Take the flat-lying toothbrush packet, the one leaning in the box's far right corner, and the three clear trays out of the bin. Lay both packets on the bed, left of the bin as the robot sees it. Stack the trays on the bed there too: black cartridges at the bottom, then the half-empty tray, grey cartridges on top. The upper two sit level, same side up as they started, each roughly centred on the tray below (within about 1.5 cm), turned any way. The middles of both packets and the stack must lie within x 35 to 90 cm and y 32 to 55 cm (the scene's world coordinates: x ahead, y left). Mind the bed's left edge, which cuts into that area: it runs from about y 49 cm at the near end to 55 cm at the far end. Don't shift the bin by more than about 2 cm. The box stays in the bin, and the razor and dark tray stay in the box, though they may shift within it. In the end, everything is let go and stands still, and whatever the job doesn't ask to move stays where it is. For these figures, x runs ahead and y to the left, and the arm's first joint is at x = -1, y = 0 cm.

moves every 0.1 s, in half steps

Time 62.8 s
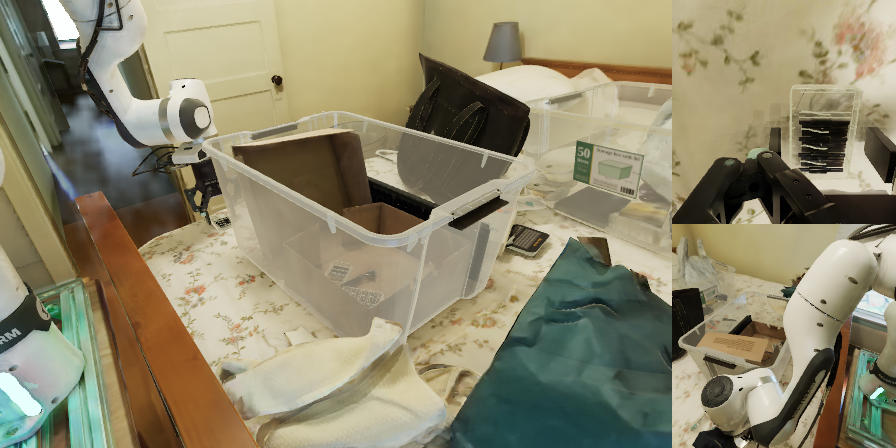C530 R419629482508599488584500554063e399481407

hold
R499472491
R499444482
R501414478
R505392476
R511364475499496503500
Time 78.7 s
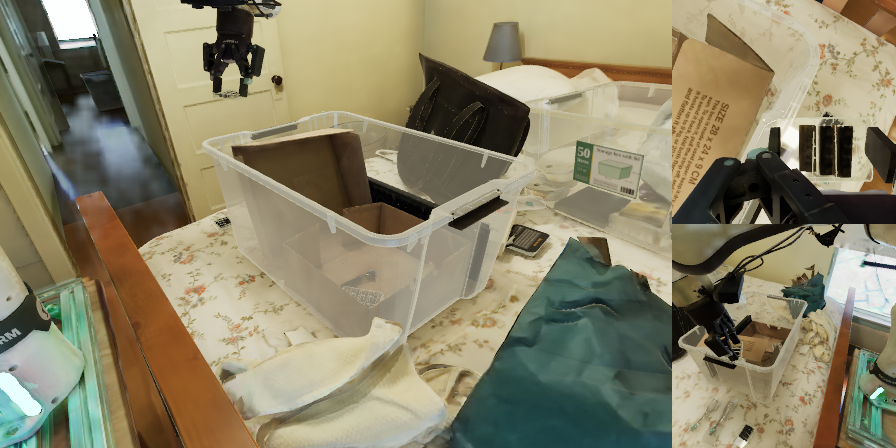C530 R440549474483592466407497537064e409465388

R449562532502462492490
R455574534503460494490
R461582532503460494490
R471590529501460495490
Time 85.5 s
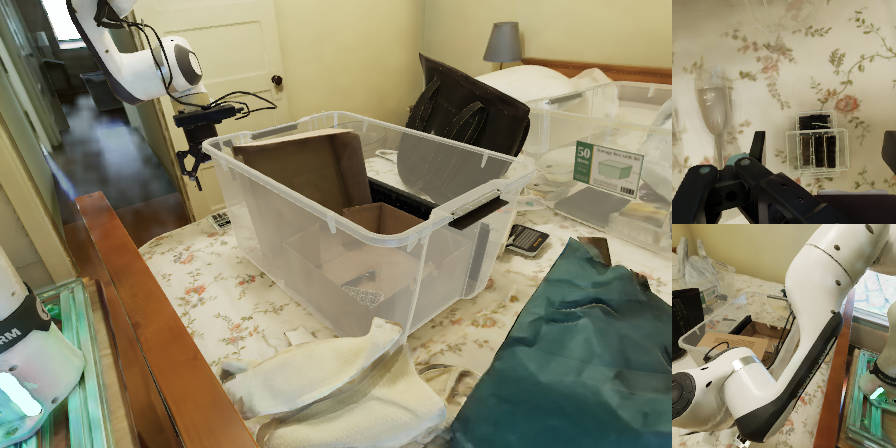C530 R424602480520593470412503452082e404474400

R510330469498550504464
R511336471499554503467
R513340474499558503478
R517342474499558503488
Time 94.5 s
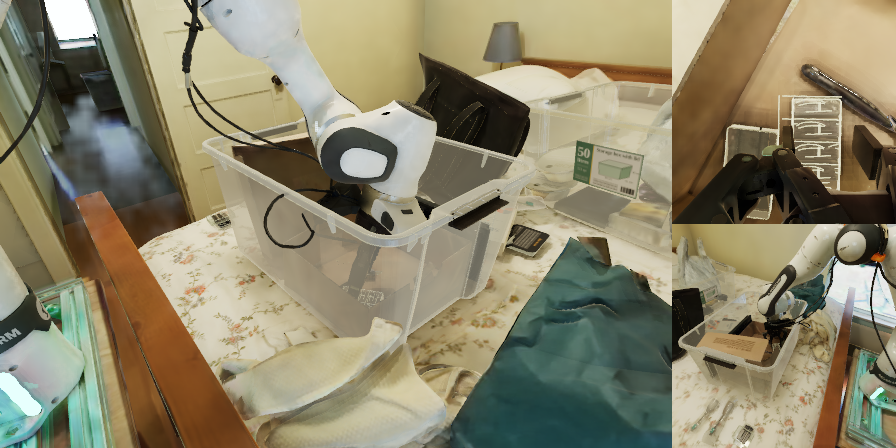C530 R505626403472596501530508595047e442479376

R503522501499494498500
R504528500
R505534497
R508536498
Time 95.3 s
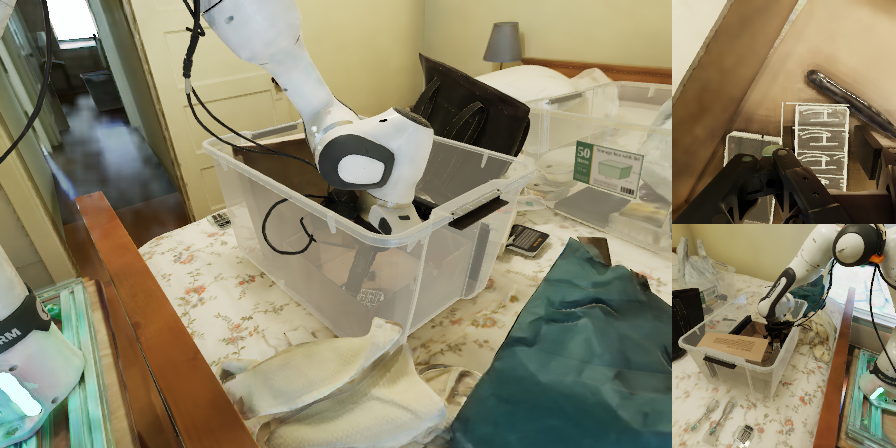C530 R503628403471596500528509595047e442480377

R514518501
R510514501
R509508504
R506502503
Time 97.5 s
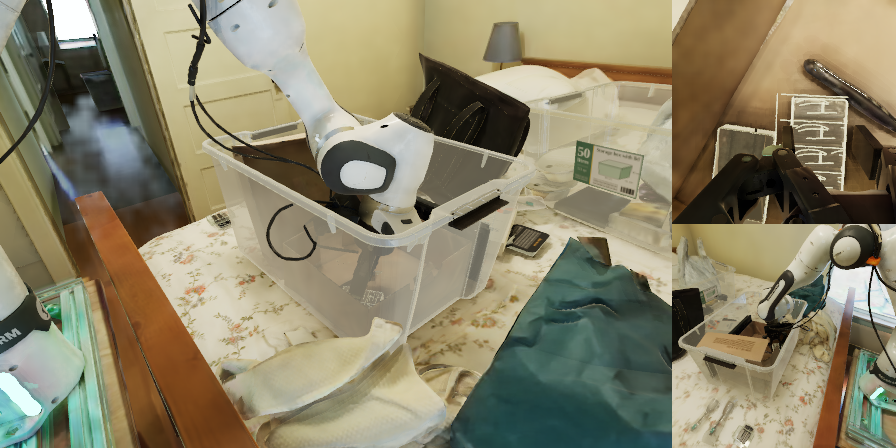C530 R505631403473596499528508596045e444482378

R499498498500500500460
R499498498500500500460
R500498500500500500465
R500498500500500500465
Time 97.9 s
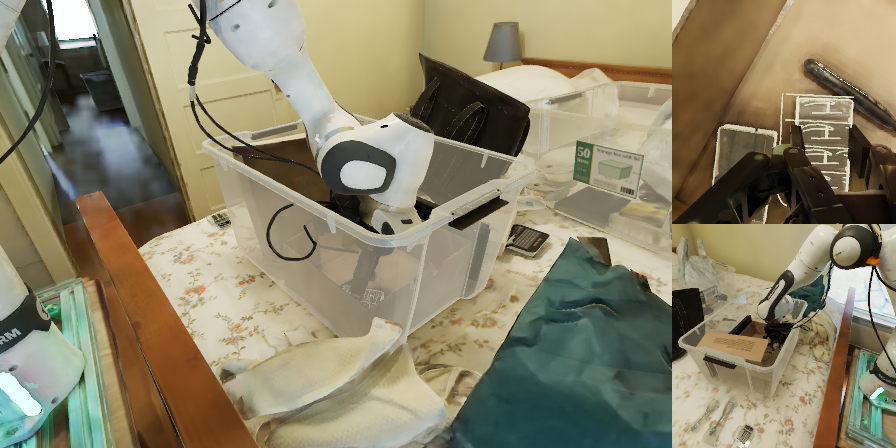C530 R505631403473596499527508596035e444482378

R500498500500500500465
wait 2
R496482498
R495466496
R494432506
R495404515
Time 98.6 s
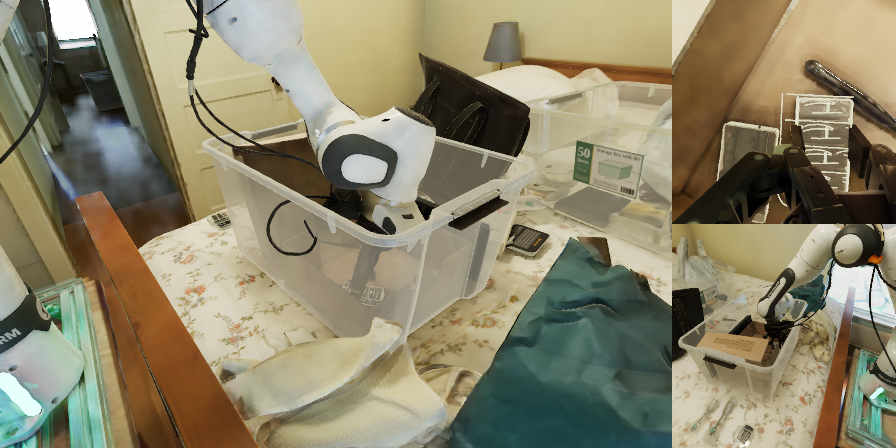C530 R505628403472596499527508596035e443481377

R493388527500496500490
R489384537500490500490
R481376555497476499490
R475370573496462498490
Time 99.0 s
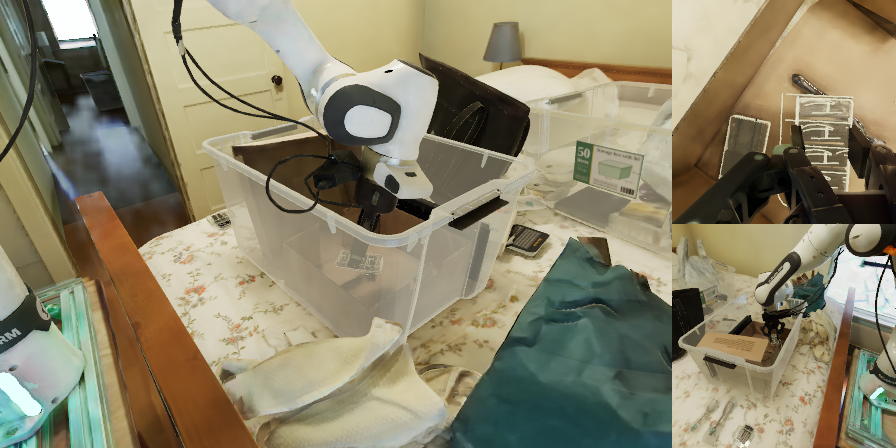C530 R505612407471596499521508597035e437473374

R472366591498452497490
R469366604499446498490
R466370608502442499490
R466374608502442499490
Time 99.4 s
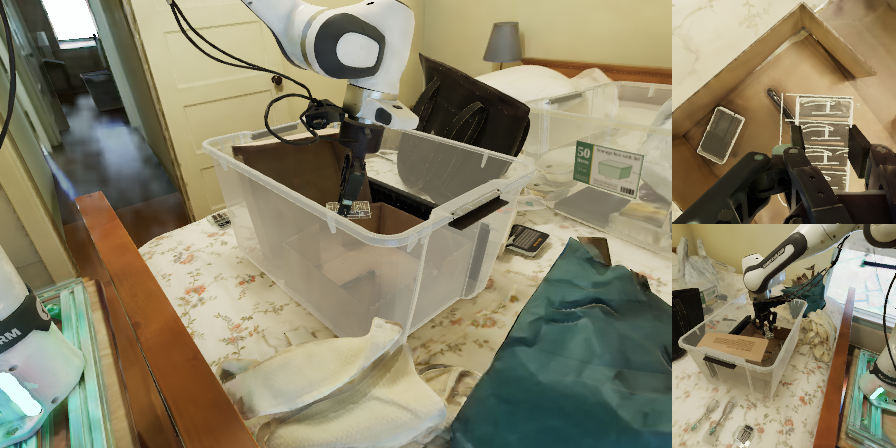C530 R499589422474596489493509599035e427466374

R465380611502442499490
R464384612503440501490
R459388615503440501490
R455390617501440502490
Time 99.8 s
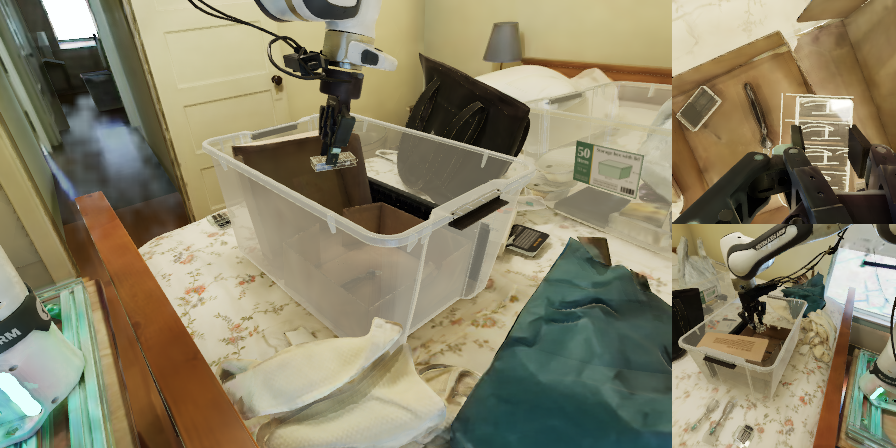C530 R494573435478596483469509595035e422464375

R449394618501440502490
R444396621501440502490
R438402623503438501490
R431406624503438501490
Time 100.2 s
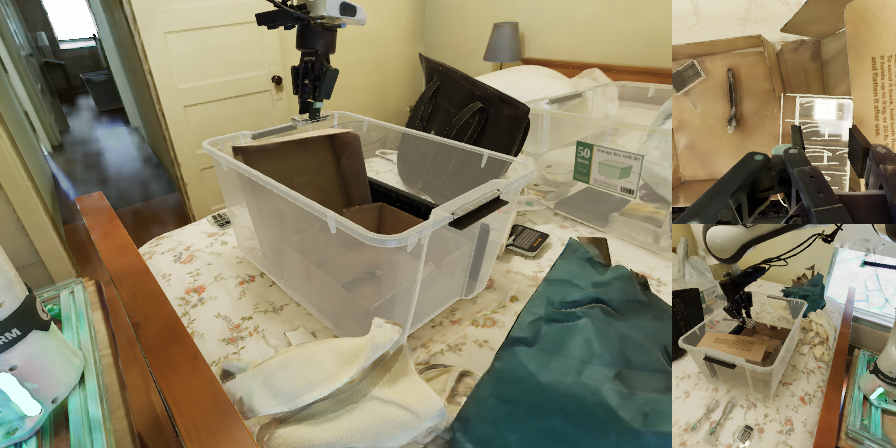C530 R485556450483596477443509582035e418463379

R433426611503444501490
R436444600501450502490
R442460590501454502490
R438478583501456502490
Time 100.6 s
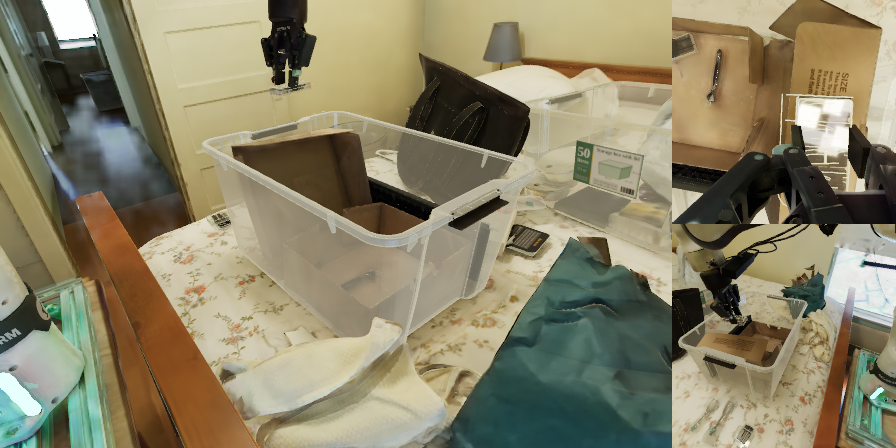C530 R473543463491596474423510564035e414463382

R432490582502456503490
R427496580502456503490
R421510574500456504490
R416520570501456502490
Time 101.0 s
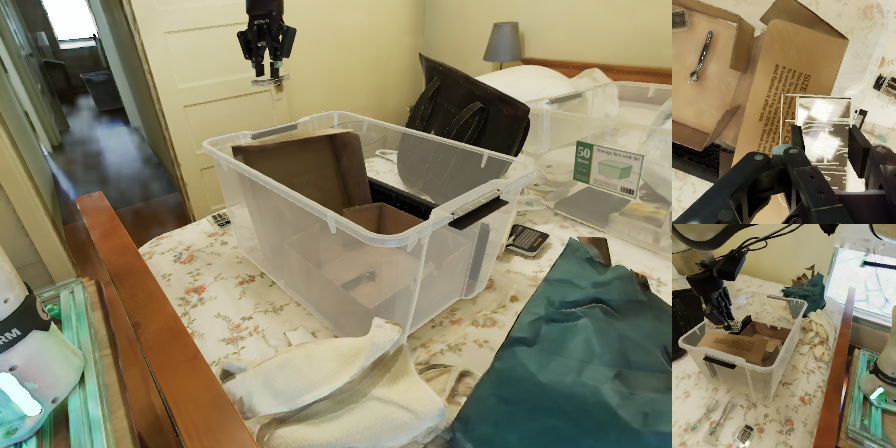C530 R464540470495596473414510550035e411464384

R413530565501456502490
R413546558501456502490
R417560551502454503490
R420570549504454502490
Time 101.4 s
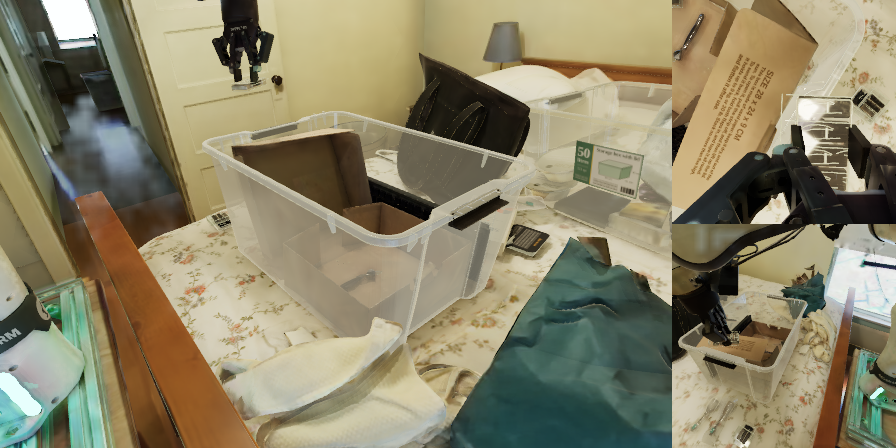C530 R451543476500595470406510532035e408464386

R426582544505456501490
R430588539505456501490
R432592535505456501490
R437596528506454503490
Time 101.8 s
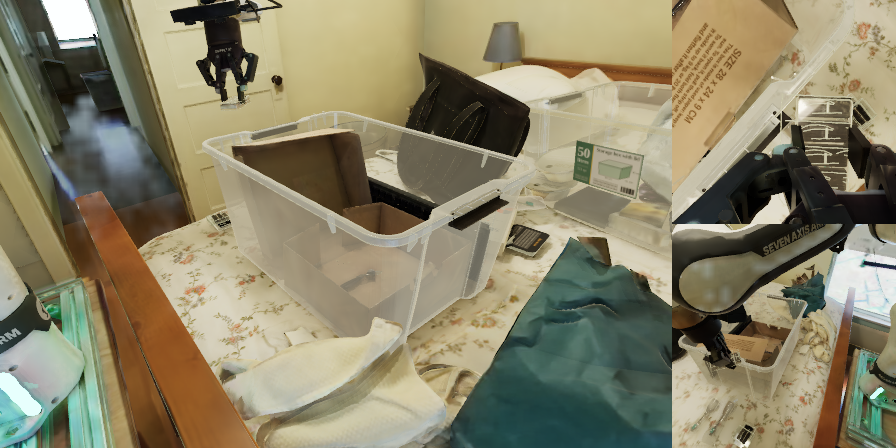C530 R441555480506595470401510511035e405464388

R441598526506454503490
R443600522506456503490
R448602519506456503490
R450604518506456503490
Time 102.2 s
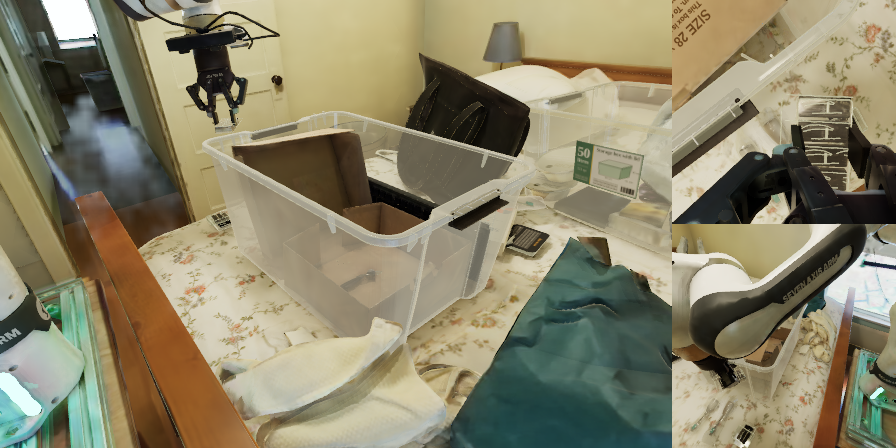C530 R434568480511595472401509491035e403464388

R452606517506456503490
R452610517506456503490
R452610517506454503490
R454610516506454503490
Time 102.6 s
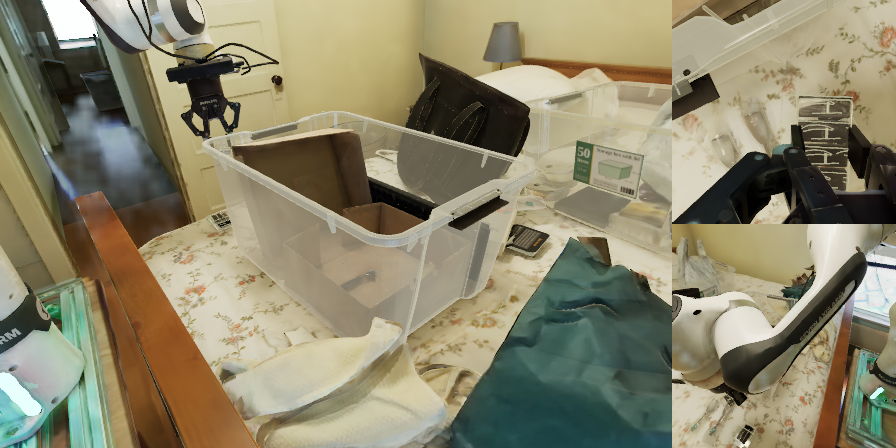C530 R430580480516595474404509474035e403465390

R455610517505456504490
R456610516505456504490
R457610518506456506490
R460612519506464506490
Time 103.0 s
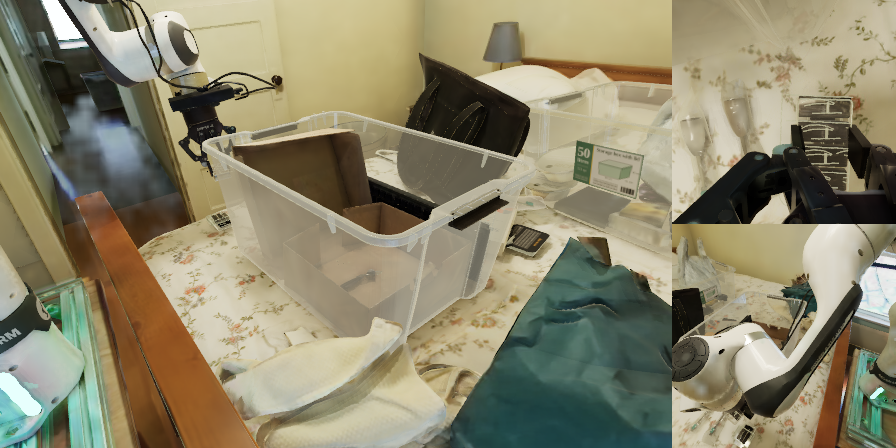C530 R426594479521595477411509455035e403467393

R460614519506472506490
R463608520506478506490
R468586521506484506490
R474576520505490504490
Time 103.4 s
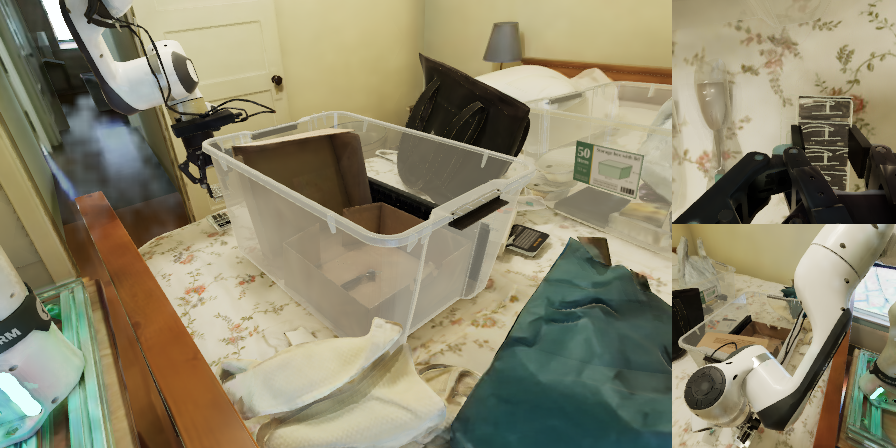C530 R423608479523595480416508446035e405472398

R480566521505494504490
R481560523506496503490
R480556526506496503490
R480550526508498502490
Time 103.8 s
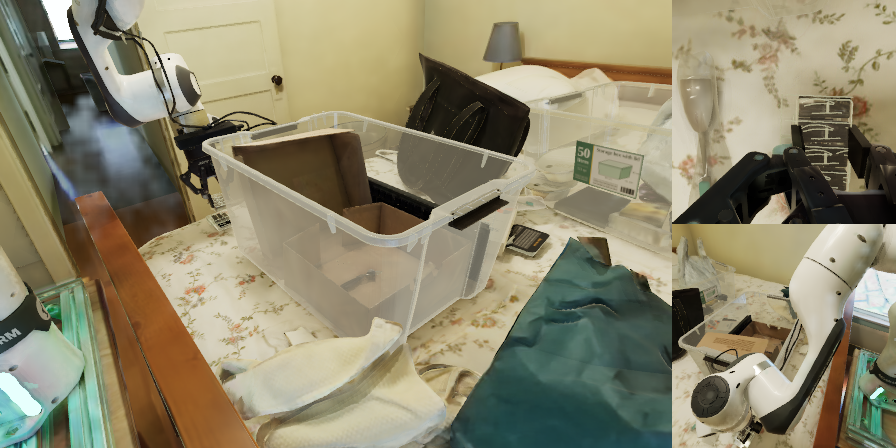C530 R423615478522595480418507444035e406475401

R481546527508498502490
R481542527507500500490
R483540526507500500490
R481540527507500500490
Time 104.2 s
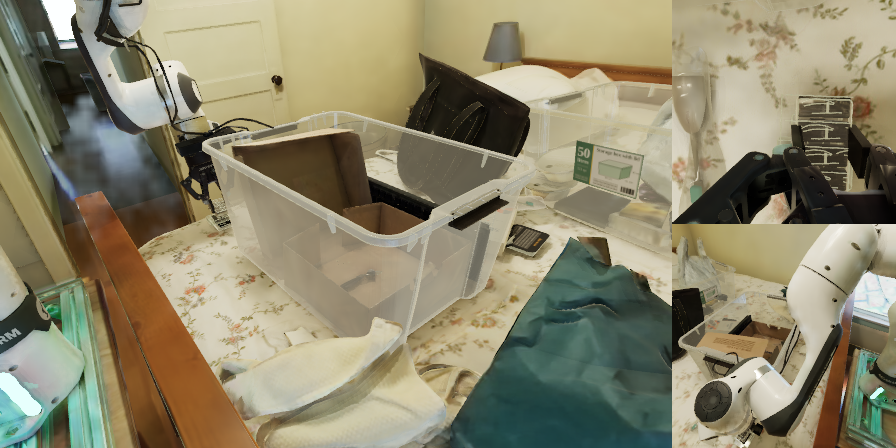C530 R422619478522595480418507443035e406477402

R481540527508502502490
R481534527508502502490
R484528528508502502490
R484522528507500500490
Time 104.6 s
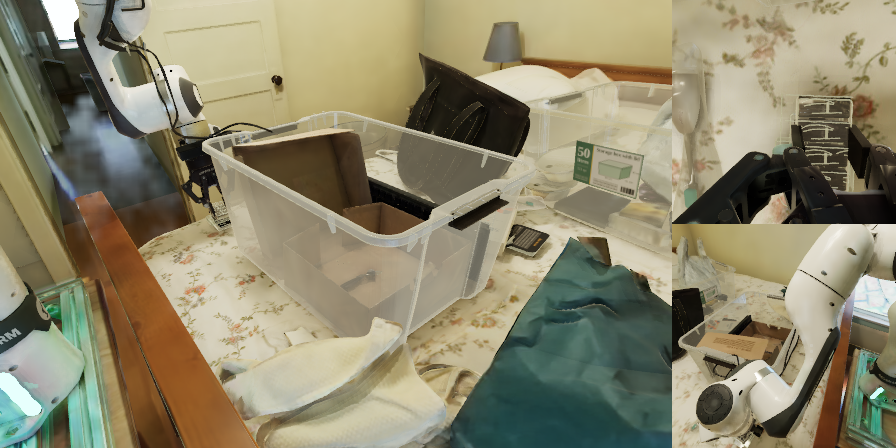C530 R422621478522595480418507443035e406478403

R484520528507500500490
R483520526505500501490
R483520526505502501490
R484520521
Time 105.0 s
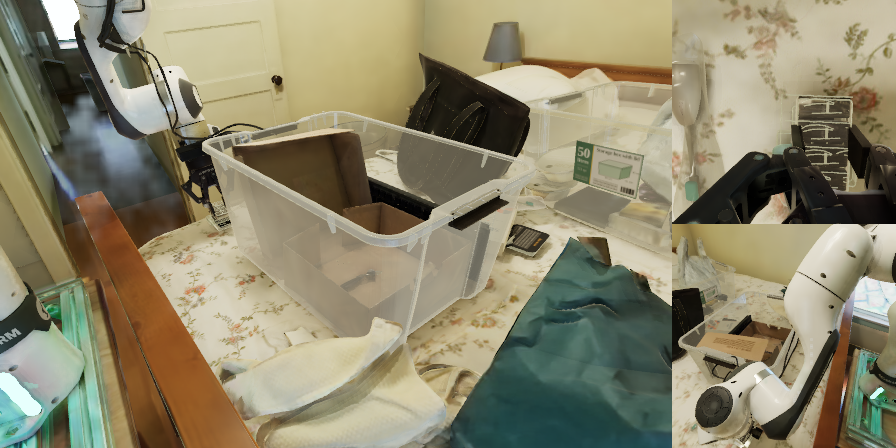C530 R421622480522596481418508443035e406479404

R490516515
R495508508
hold
hold
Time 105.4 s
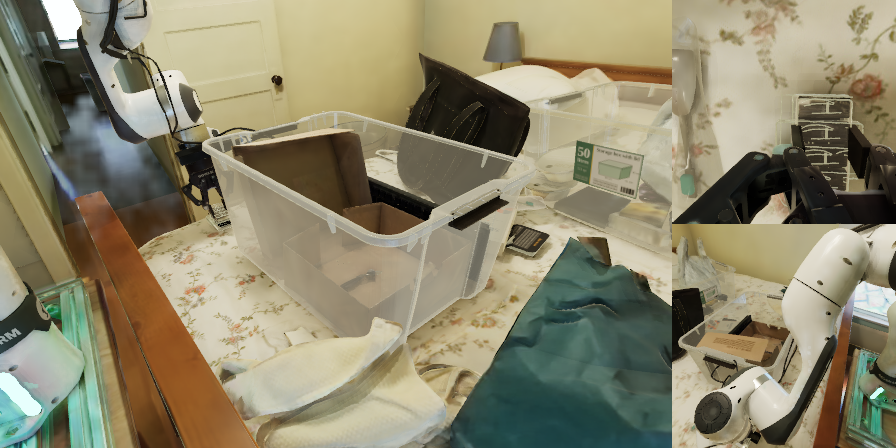C530 R420624482522596482418509443035e405480405

R499494498
R498496497
R497496495
R497496495
R497496495
R497496495
R497496495
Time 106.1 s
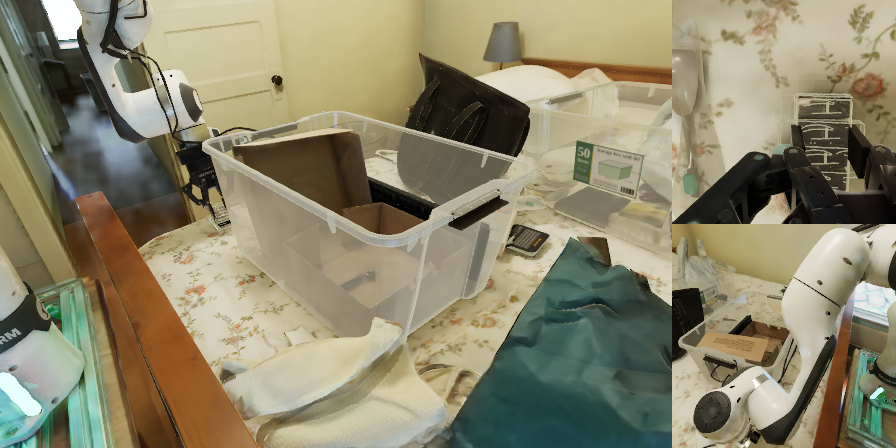C530 R420624482522596483418509444035e405480405

R497496495
R500496496
R500496496
R500496496
R500496496
R500496496
R500498496
R500498496
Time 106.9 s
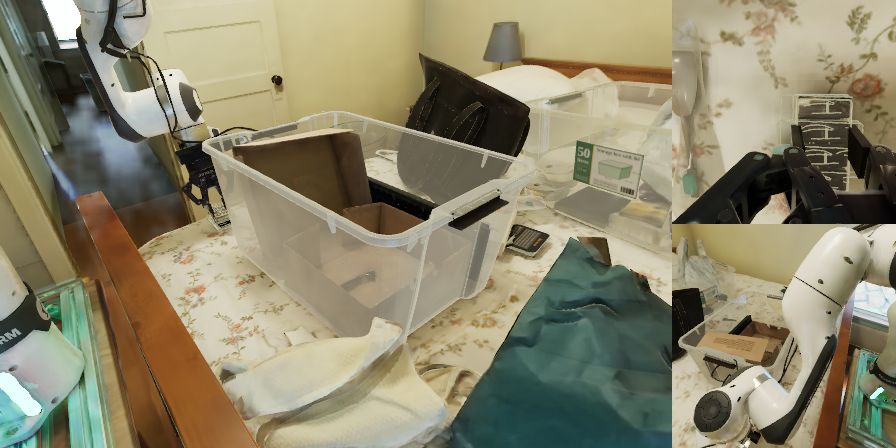C530 R420623482522596482417508444035e405480405

hold
hold
hold
hold
hold
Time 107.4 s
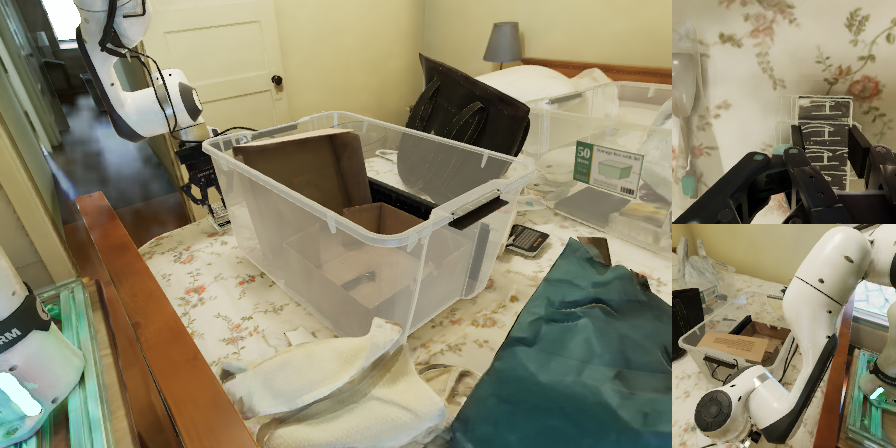C530 R420623481522596482418508444035e405480405

R500500500500498500520
R500500500500498500520
R500500500500500500520
R500500500500500500512
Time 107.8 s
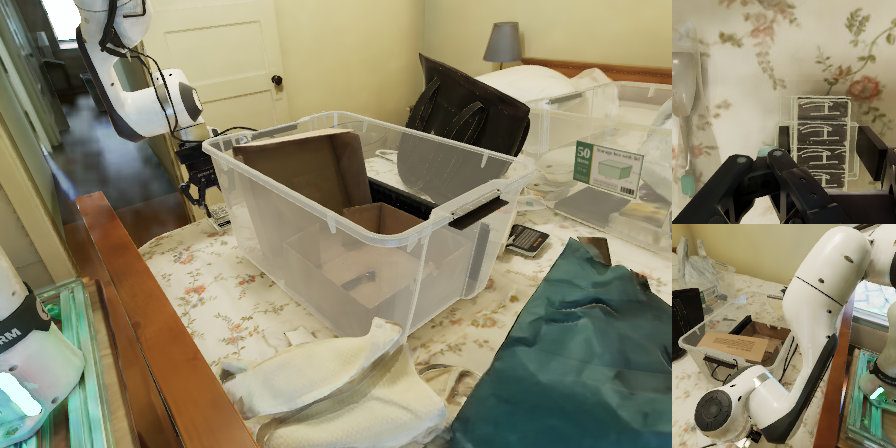C530 R420623481521596482418508444053e405479405

R498478497
R493456492
R492424498
R492396502
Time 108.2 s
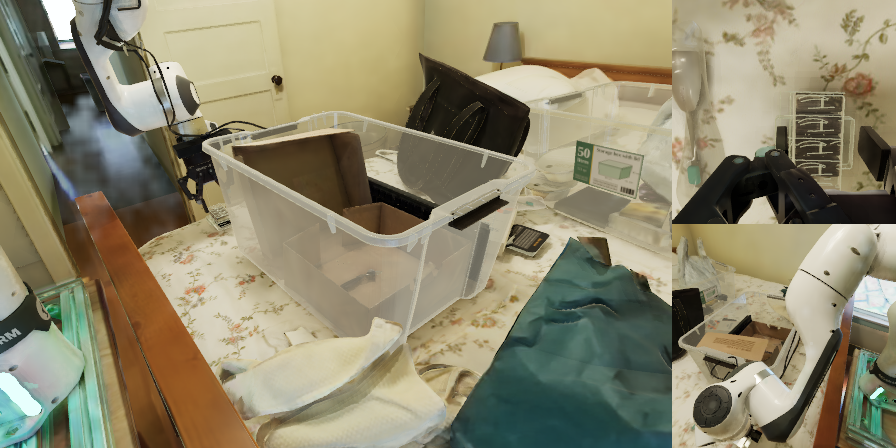C530 R419618482521596483418508444055e405477402

R493366511
R492348518
R495386515
R499430510
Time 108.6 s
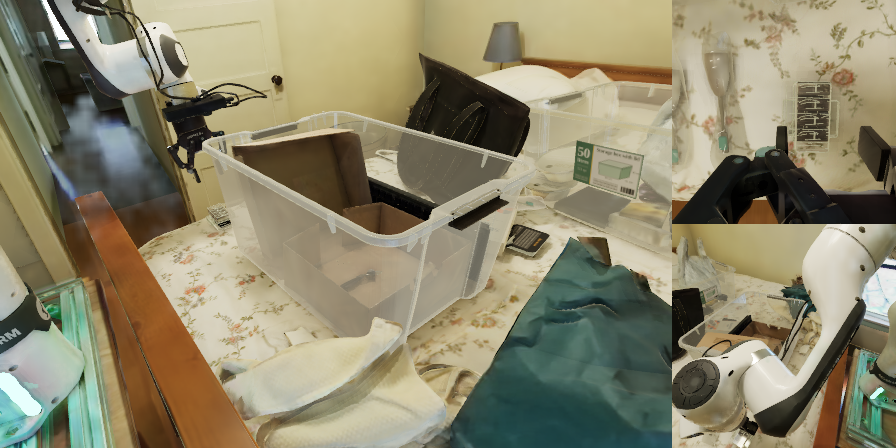C530 R418598484521596484418509443055e402469395

R502476503
R503504501
R503512501
R504510502
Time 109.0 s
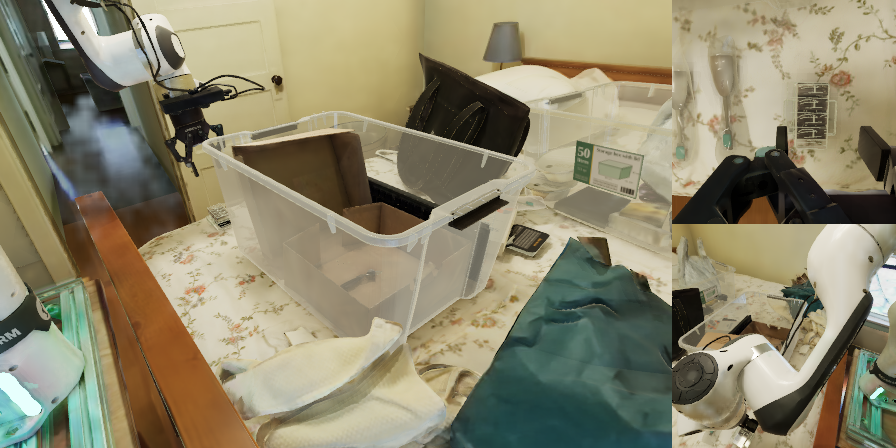C530 R418596484522596483418509443055e401467394

R502510503
R501506506
R501504509
R501500509
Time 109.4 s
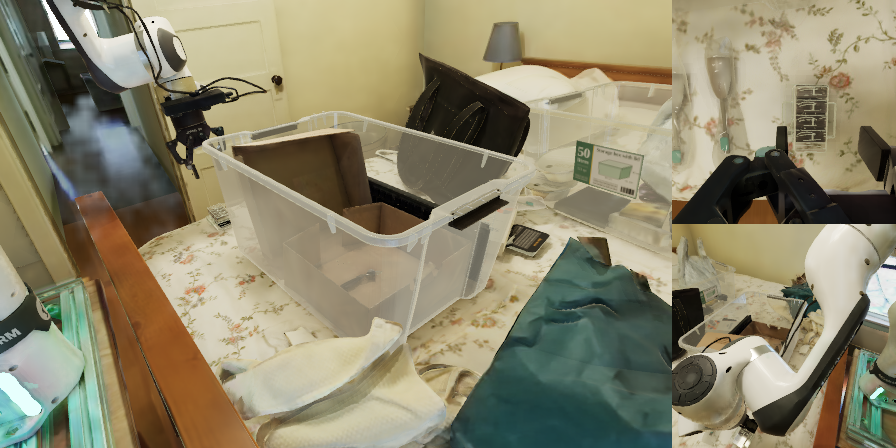C530 R418597484521596482418508444055e401468395

R501498509
R500498504
hold
hold
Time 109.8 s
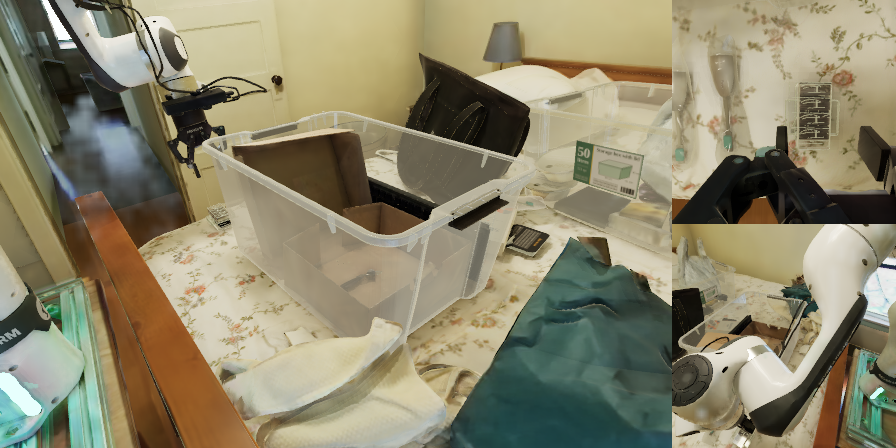C530 R418597485521596482418508444055e402469395

hold
hold
hold
hold
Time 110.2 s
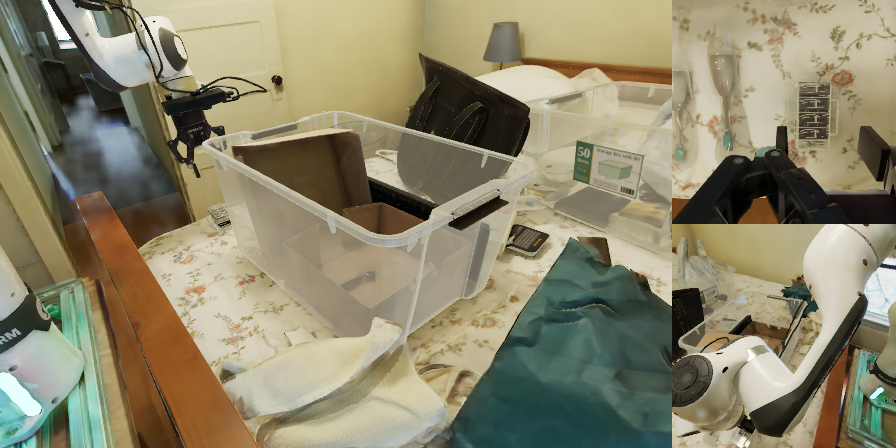C530 R418597485521596482418508444055e402469395

hold
hold
hold
hold
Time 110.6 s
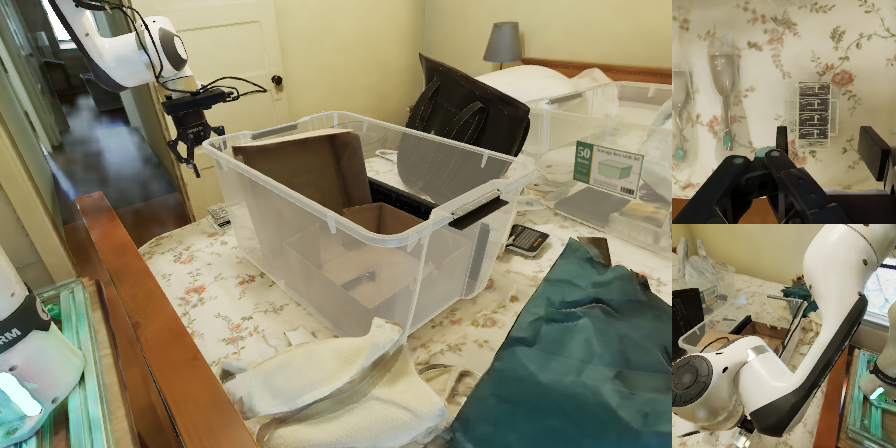C530 R418597485521596482418508444055e402469395

hold
hold
hold
hold
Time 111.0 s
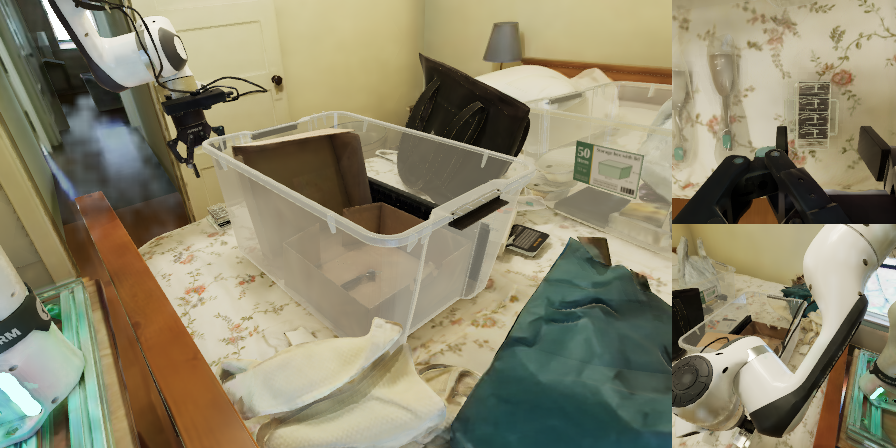C530 R418597485521596482418508444055e402469395

done
